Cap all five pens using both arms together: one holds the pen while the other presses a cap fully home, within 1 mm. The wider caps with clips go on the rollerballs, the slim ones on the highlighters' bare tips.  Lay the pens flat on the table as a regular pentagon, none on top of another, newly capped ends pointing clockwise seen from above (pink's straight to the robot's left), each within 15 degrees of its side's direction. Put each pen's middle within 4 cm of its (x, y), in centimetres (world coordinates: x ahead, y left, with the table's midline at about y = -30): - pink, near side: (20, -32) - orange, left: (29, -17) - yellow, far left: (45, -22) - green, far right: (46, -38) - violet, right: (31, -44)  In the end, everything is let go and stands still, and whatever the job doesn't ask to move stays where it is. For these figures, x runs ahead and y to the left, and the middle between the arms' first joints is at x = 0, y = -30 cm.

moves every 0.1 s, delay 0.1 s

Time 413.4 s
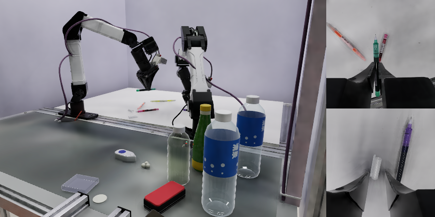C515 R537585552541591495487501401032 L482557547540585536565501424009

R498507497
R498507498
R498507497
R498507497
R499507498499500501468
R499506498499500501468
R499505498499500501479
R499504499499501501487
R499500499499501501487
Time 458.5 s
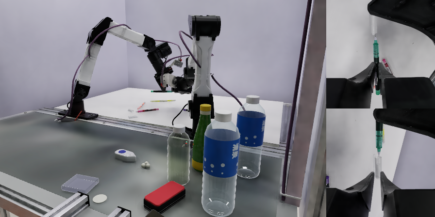C515 R522564557458549577497415553014 L503562557552584486502482402009

L499502500
L499502500
R501500499 L499502500
L499502500
R501500498 L499502500
R501500498
R501500498
R501500497
R501501497
R501501497
R501503497
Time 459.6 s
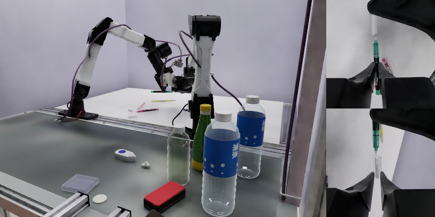C515 R523563557459548577498414552014 L503563557552584485502482402009

R501505497
R500505497
R500505497
R500505497
R500505497
R500505497
R500505497
R500504498
R500504498
R500502499
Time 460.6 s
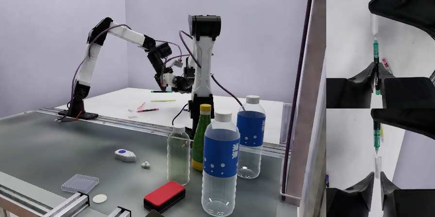C515 R523563556459549577498415553014 L503563557552584485502482402009

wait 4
R498500500
R497499499
R496499499
R496499500
R494499500
R492498500
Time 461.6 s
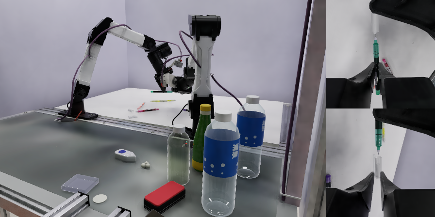C515 R523564556459549577498415553014 L503563557552584485502482402009

R491498500
R490498500
R491498501
R491497501
R492497501
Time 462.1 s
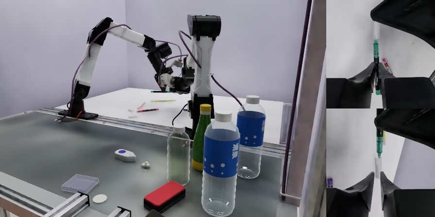C515 R520564556459550576497416554014 L503563557551584485502482402009

R492497501
R492497501
R492497501
R493497501 L502499501
R494497501 L502499501
